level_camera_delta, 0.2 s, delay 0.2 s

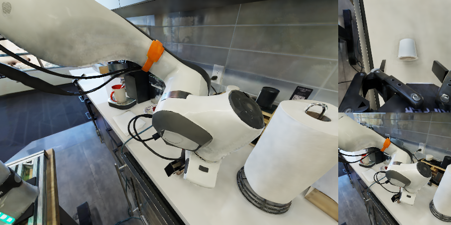R 50 409 280, -20 92 34, 86 0 51, 88. Camera 487, 1 54 84, 100 -1 0

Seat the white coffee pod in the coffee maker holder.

R511505501513499508500
